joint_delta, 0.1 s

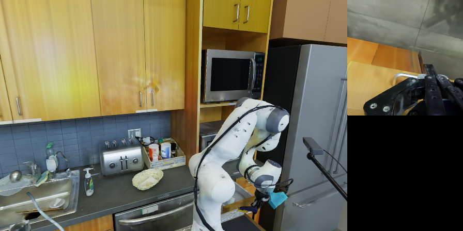R joints -99 32 19 -141 12 170 -107, 115 -431 94, 20 6 -98, -20 98 2, 1. Camera -545 410 899, 88 -42 -23, -43 -90 0

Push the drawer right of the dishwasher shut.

R521591477549480548484499
